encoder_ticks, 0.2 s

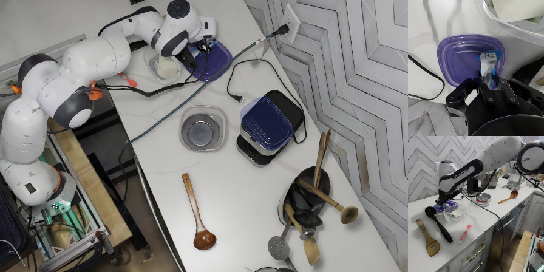R joints 6 28 5 -96 -4 140 -1, 726 134 25, 24 5 -97, -23 97 -1, 34. Camera 322 -525 1366, 16 25 -95, 84 -54 0
2121,2362,2102,952,2006,3642,2036,34

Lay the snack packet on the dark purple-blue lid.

2124,2360,2098,949,2005,3641,2042,0
